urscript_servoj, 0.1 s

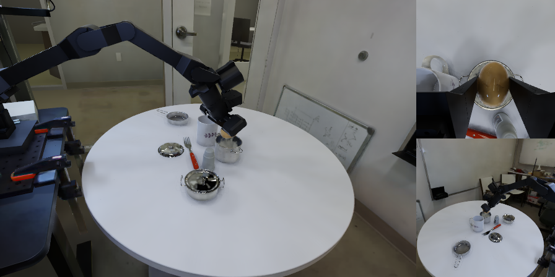R joints -7 155 126 -28 -10 -14, 629 -50 112, 55 10 -83, 17 -99 -1, 42. Camera 313 -634 465, 33 79 -51, 94 -34 7
servoj([-0.1262, 2.7057, 2.1958, -0.4937, -0.1739, -0.2445])
rq_move(129)

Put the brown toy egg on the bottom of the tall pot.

servoj([-0.1208, 2.7488, 2.2365, -0.4884, -0.1629, -0.2388])
rq_move(142)
